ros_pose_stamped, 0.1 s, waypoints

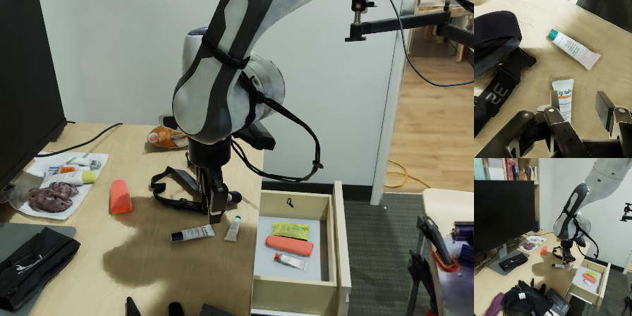R 526 -169 60, 0 2 -100, -51 86 2, 42. Camera 315 563 631, 18 -84 -51, -98 -21 0
pose: {position: {x: 0.5263, y: -0.1689, z: 0.0597}, orientation: {x: -0.263, y: 0.965, z: 0.012, w: 0.004}}
gripper: {position: 0.0424}

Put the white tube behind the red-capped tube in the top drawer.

pose: {position: {x: 0.5621, y: -0.1548, z: 0.0517}, orientation: {x: -0.295, y: 0.955, z: 0.001, w: -0.002}}
gripper: {position: 0.0419}
